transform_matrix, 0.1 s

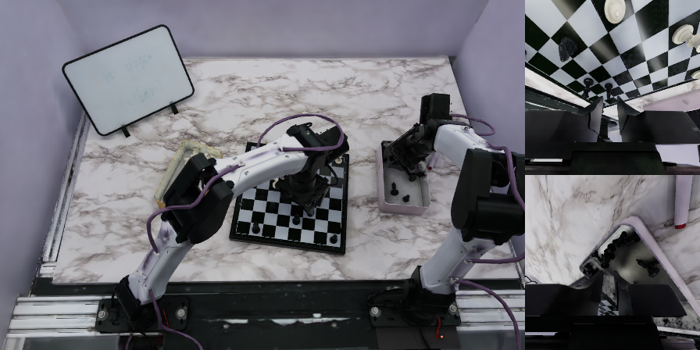R 380 -310 36, 40 5 -91, -73 -58 -36, 24. L 238 -87 57, 2 -3 -100, 78 -63 4, 30. Camera -169 45 953, 48 -1 -88, -2 -100 1
right matrix: 0.550 -0.733 0.402 0.380 -0.813 -0.580 0.054 -0.310 0.193 -0.356 -0.914 0.036; gripper: 0.024
left matrix: 0.629 0.777 0.025 0.238 0.778 -0.628 -0.029 -0.087 -0.007 0.037 -0.999 0.057; gripper: 0.030

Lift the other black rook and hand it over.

right matrix: 0.546 -0.730 0.411 0.390 -0.813 -0.580 0.050 -0.310 0.202 -0.361 -0.910 0.039; gripper: 0.023
left matrix: 0.629 0.774 0.066 0.236 0.777 -0.624 -0.082 -0.084 -0.023 0.103 -0.994 0.092; gripper: 0.031
